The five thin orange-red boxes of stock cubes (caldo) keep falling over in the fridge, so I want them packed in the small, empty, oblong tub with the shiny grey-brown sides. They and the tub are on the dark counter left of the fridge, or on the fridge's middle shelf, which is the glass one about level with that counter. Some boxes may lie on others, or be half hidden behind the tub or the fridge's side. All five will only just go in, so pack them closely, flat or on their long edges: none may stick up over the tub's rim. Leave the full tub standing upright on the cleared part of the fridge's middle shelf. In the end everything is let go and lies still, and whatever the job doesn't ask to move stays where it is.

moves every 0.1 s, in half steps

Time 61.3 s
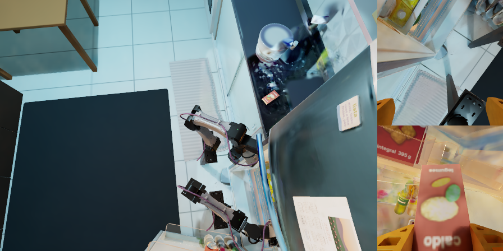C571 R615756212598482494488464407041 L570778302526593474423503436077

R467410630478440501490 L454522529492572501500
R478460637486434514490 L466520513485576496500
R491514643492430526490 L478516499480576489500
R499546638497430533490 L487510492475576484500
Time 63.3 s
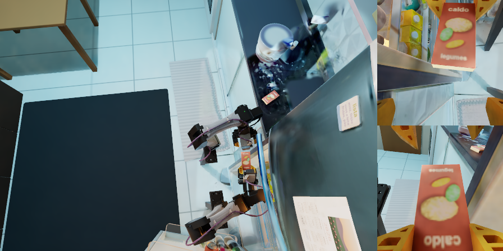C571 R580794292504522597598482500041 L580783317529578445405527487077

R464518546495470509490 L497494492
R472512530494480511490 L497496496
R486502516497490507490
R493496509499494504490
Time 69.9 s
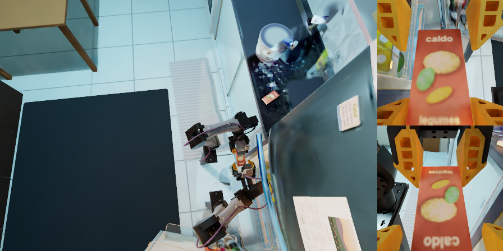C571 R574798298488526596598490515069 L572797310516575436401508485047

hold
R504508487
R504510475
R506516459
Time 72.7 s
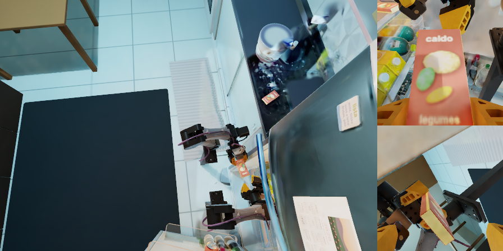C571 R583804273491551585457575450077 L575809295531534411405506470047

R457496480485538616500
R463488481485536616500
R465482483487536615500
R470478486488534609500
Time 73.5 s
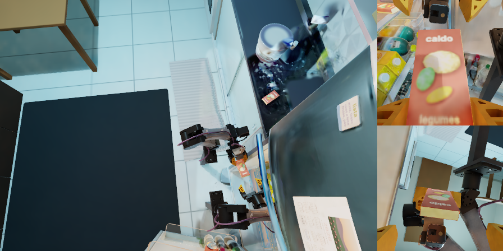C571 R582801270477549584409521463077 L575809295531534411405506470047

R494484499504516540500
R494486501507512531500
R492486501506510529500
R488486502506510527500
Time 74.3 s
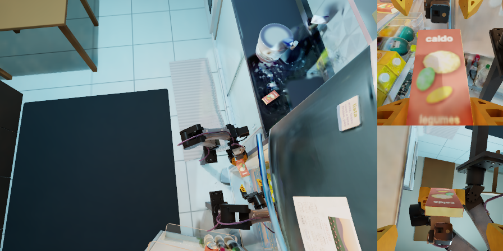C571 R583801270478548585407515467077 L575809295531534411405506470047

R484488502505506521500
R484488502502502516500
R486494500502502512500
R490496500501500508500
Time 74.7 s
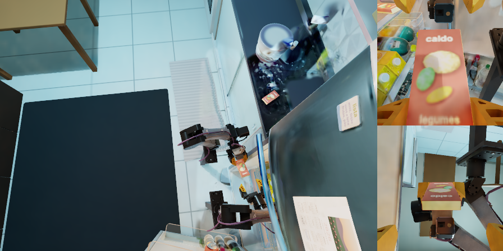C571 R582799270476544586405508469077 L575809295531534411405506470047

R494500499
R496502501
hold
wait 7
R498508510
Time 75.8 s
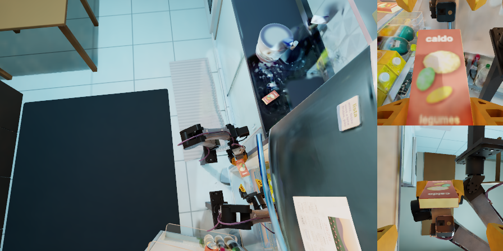C571 R581799270475543587405506470077 L575809295531534411405506469047

R497512521
R497518533499500496500
R500518540499502492500
R505516544498504488500
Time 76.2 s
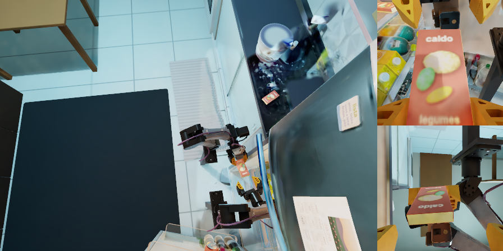C571 R578802275471544585405502467077 L575809295531534411405506469047

R509514545500506486500
R514512542502508488500
R518510538502508490500
R523504531504508489500
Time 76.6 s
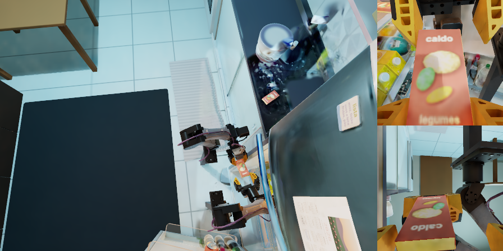C571 R576806280472545585405501468077 L575809295531534411405506469047

R522498527504506487500
R521494519504504487500
R518490513506502487500
R518488509506502487500
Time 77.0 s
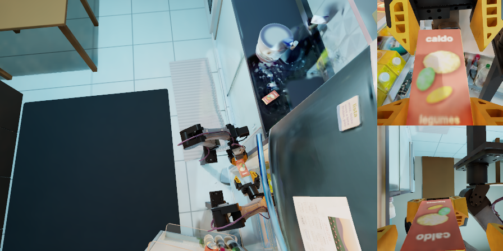C571 R577807282473546585405501470077 L575809295531534411405506469047

R513488508506502487500
R513488508504502487500
R513488508504502487500
R511490506504500489500
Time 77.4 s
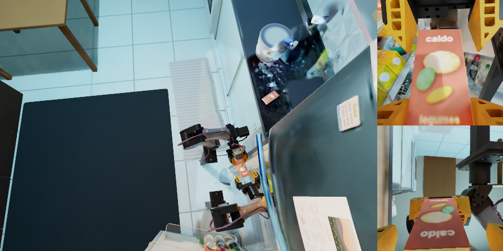C571 R578806282476545586405504471077 L575809295531534411405506469047

R509494505503500491500
R505496503
R502496502
hold
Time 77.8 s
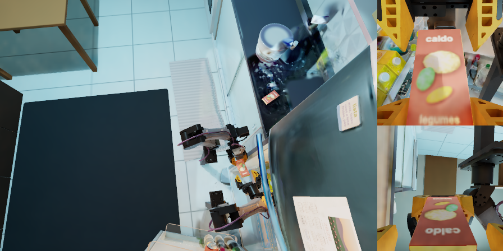C571 R579806283477545586405507471077 L575809295531534411405506469047

hold
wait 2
R500500500500500500492
R500500500500500500492
R500500500500500500484
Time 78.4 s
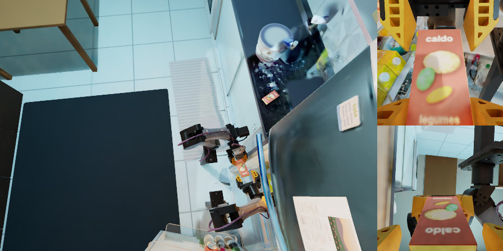C571 R579806283477545586405507471067 L575809295531534411405506469047

R500500500500500500484
R500500500500500500484
R500500500500500500484
R500500500500500500484
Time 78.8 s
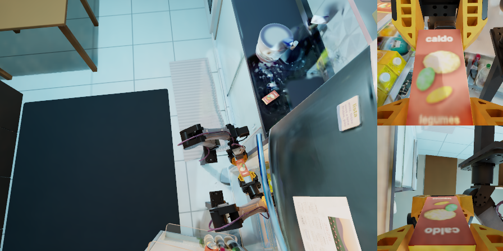C571 R579806283477545586405507471044 L575809295531534411405507469047

R500500500500500500484
R500500500500500500484
R500500500500500500484
R500500500500500500492
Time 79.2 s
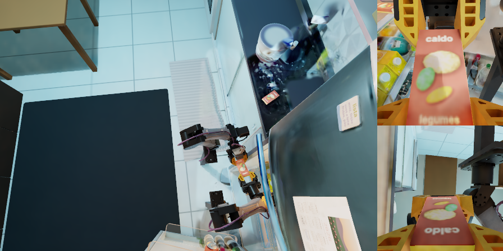C571 R579806283477545586405507471041 L575809295531534411405507469047

R500500500500500500492
R500500500500500500492
hold
L500500500500500500525
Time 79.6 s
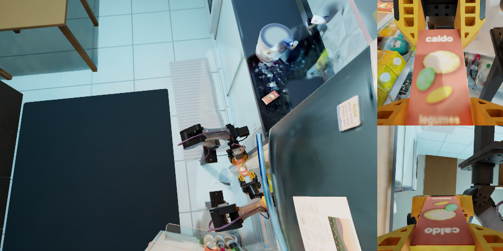C571 R579806283477545586405507471041 L575809295531534411405507469050

L500500500500500500525
L500500500500500500517
hold
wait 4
R505506481497490480490 L498522516517506489500
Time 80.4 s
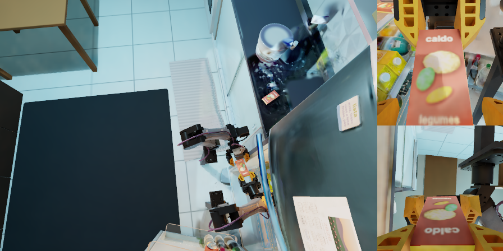C571 R579806283477545586405507471041 L575809295531534411405507469070

R511512464492480463490 L497544531533512479500
R522510434486482458490 L488570556538508500500
R535506410480490461490 L481588578540504526500
R535504396474492459490 L491608604546498534500
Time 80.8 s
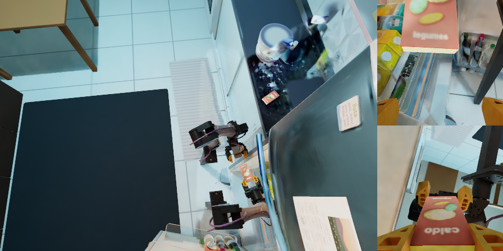C571 R585805274486553584410528468041 L575820303530548418405508470070

R528502393471490456490 L500624619551500533500
R525494397467484454490 L498622618548492535500
R529484399465482453490 L501616615544484536500
R551470397461478441490 L515574601521462533500
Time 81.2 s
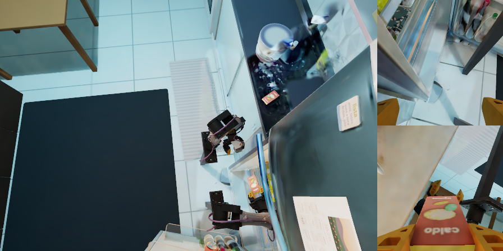C571 R594803259503566575420547462041 L575838319524566429408494462070

R571462392457478430490 L529534587501444530500
R584458384449478419490 L540482575482428529500
R591458377442480412490 L540446563468422531500
R575460377438484412490 L540424565466420531500
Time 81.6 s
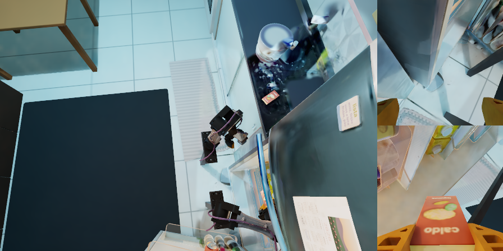C571 R607795243527574562445564447041 L581838332539568438426483435070

R558456378434488413490 L540408567466420531500
R541450381429492418490 L537410583477422534500
R533448384425494420490 L533420598483424537500
R531442386422498427490 L536424618493422533500
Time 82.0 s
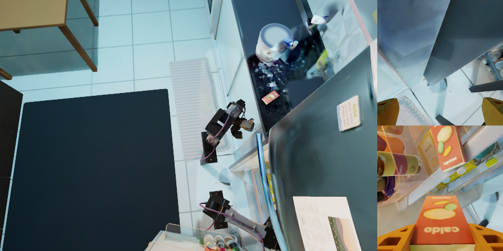C571 R611787227556572541471564428041 L589825347553570453456475414070

R531436386419500433490 L538430632501422532500
R541416383413504434490 L545422649512418525500
R549400379407508433490 L553414664522414515500
R555396380401512436490 L551408664528408510500
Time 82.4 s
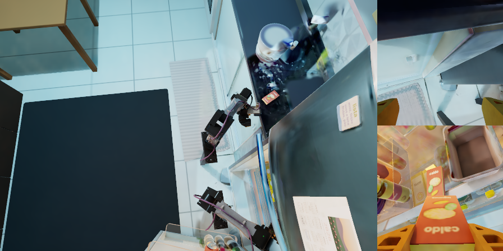C571 R615776214577561517487542410041 L597813367559577477492477403070

R557394382399516436490 L549400661531406505500
R554414391402520442490 L552398646531404501500
R551426395405522444490 L560394632534406495500
R551464420420518455490 L574408614533416491500
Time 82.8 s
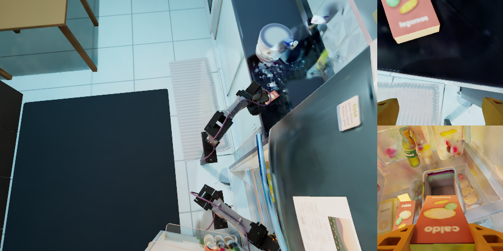C571 R622771203589545494489510401041 L606801384559580511531490405070

R552488444432514464490 L580420603531424489500
R559508473452504477490 L582444589527436490500
R563518490466498487490 L580470575521448491500
R556518496481496495490 L556492550514464498500
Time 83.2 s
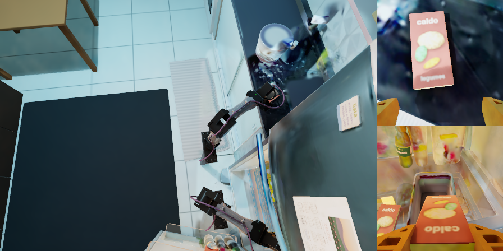C571 R627778203591540492492496400041 L617795389556578528549496413070

R542526500490496501490 L539500532508476501500
R525510490492502499490 L523490531508482499500
R518496483489504496490 L517482532510486497500
R515488478489506492490 L511480533510486497500
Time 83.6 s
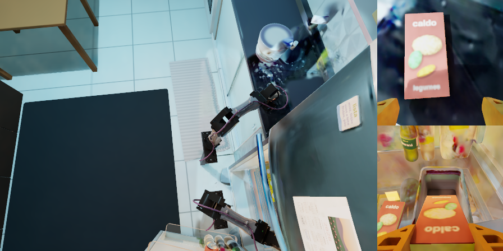C571 R631783206590543496497498400041 L621798389552580530554497416070

R515488478489506492490 L511480533510488497500
R515488478487506492490 L511480531510490497500
R515488478487506492490 L511482531510490497500
R513488480489506492490 L508486525508492499500
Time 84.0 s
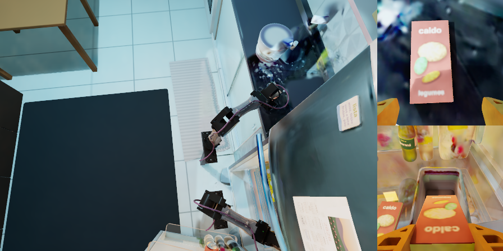C571 R632783205590543495496496400041 L621796391552579533556498417070

R510486484491506493490 L505492519506494499500
R506486489493504493490 L504492512506496497500
R503490493495502497490 L503494508
R502494498 L503496504
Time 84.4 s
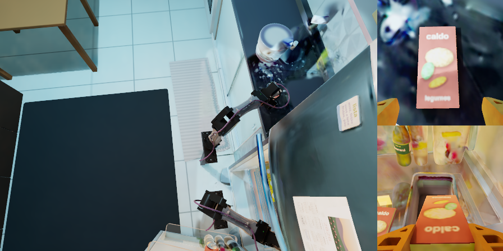C571 R633781203591540492494493400041 L622796393551578536558500419070

L502498502
hold
hold
L499502496
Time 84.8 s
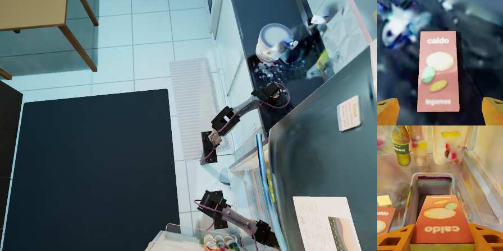C571 R633781203591540492494492400041 L622795394552577537558500419070

L497504496
L497504496
L497504496
L497504496
L497504496
L497502496
hold
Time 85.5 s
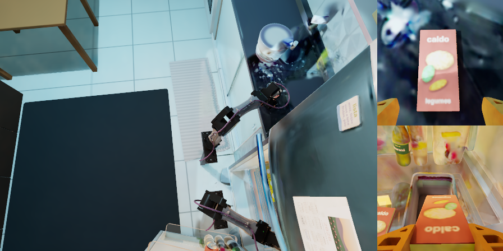C571 R633781203591540492494492400041 L622796394552577537558500419070

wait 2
R504518499503500506490 L505516503
R508536501506500511490 L509534509
R520554499509498517490 L510548513
R530560499509496517490 L512554514
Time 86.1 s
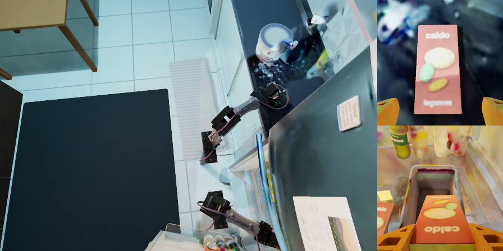C571 R634788203588546494495495400041 L622800394552577537558500419070

R546552497509494517490 L512550512
R560534495506494513490 L510538513
R568510494503494508490 L510522511
R566502496503494506490 L508514511
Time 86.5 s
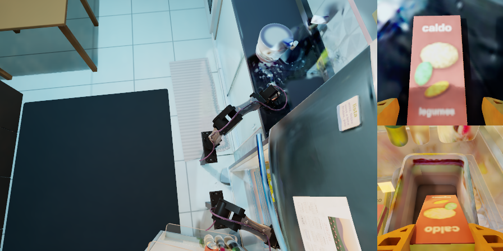C571 R643795202584555499499500400041 L623804394552577537558500419070

R552498496 L505514509
R538498496500498500490 L503516506
R518500499 L501518506
R510500499 L501518506
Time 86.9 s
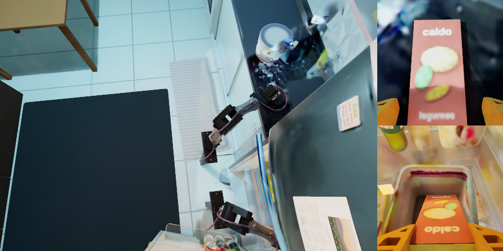C571 R649796202583556501501500400041 L624804395553576538558500419070

R506496499 L501516504496500503492
R506494497 L500508502498500502492
R506494497 L500504500498502502484
R506494497 L500504498498502502484
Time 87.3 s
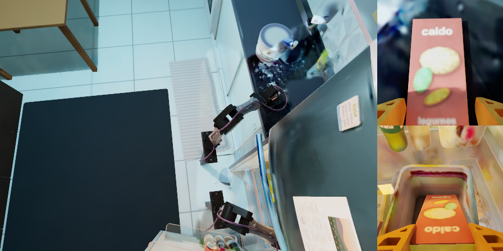C571 R649796202583556501501500400041 L624805395552576538558500419054

R506494499 L498504498498502502484
R506496499 L497504496498500502484
R504496499 L497504496498500502484
R504496497 L497504496498500502484
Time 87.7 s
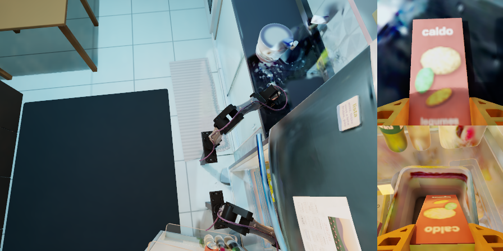C571 R649796202583556501501500400041 L624805395553576538558500419047

R502496498 L498504498498500502492
R502496498 L498504498498500502492
L498504498498500502492
L498504498
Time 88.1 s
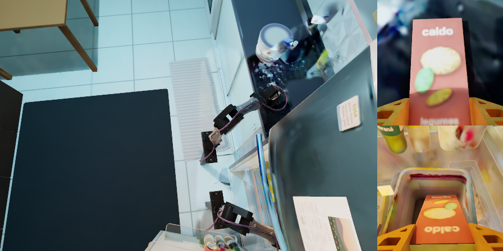C571 R650795202583555500501500400041 L624805395553576538558500419047

L498504498
L498504498
L498504498
L498504498
L498504498
L498504498
L498504498
L498504498
L498504498
L498504498
L498504498
L498504498
L498504498
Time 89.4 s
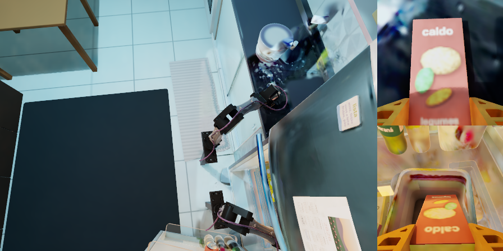C571 R650795202584555500501500400041 L624805395552576538558500419047

R500500502500498502518 L503482477498522500490
R500500502500498502518 L508460456496542499490
R500500502500498502513 L482438432496562499490
R498504502 L454420412495574497490
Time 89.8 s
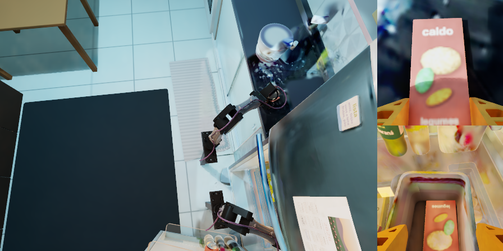C571 R650794201584554500501499400058 L622804392554580526545499411047

R496508503 L419430391491582497490
R496508503 L400440375490584498490
R480492515507494495519 L389458369485584496490
R462476528512490488519 L383476358482584499490
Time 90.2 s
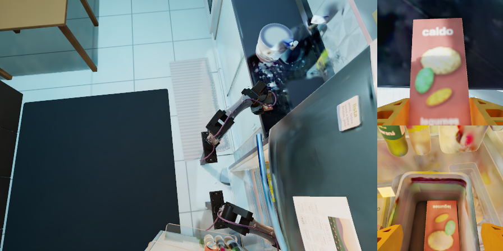C571 R650794202584554502502500400072 L606799377555584499512490401047

R413470529517492481510 L393474366485582494490
R368462524520498475500 L403468377490580489490
R342472528528502473500 L415462390495578483490
R340490538536500472500 L420464397497576480490
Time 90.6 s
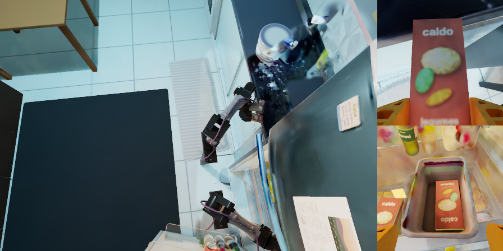C571 R630789204590543504500509400076 L590798363548584474478483404047

R345532562552498480500 L422478400495576483490
R350564577567498488500 L425488402496576484490
R374582590576500497500 L432500399493574481490
R395588593581504500500 L440506396489572477490
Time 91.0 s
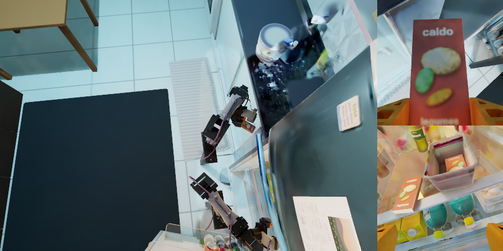C571 R609794209594532506496528404076 L580799354539582458450480416047

R438562600575496517500 L461520403493568469490
R471538600572490532500 L481528414498564462490
R496504610564476547500 L506534406495554454490
R503482611555472554500 L529534399492546449490
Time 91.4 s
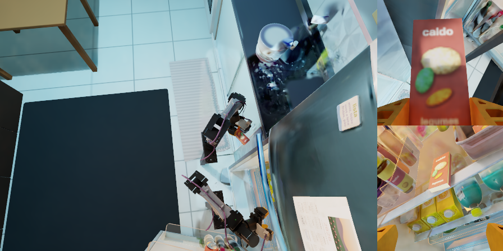C571 R604797224591535522499554416076 L574807340529575441425479437047

R502478607542472566500 L551526383487538443490
R495488602531476574500 L564514377483528440490
R485498603523476584500 L557498366479522440490
R473504603515478587500 L548486359473516443490
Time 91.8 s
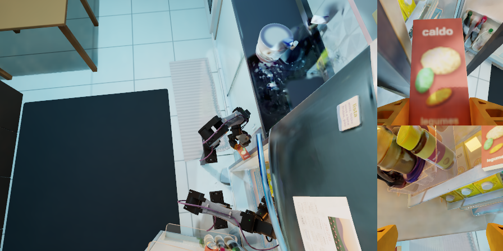C571 R608787245566555551501568426076 L578814317526563427408492461047

R457516593514484591500 L527474373474512449490
R444526583514490595500 L516466388473510454490
R431540553521506598500 L510462420476504461490
R422544530527518597500 L507462438477502467490
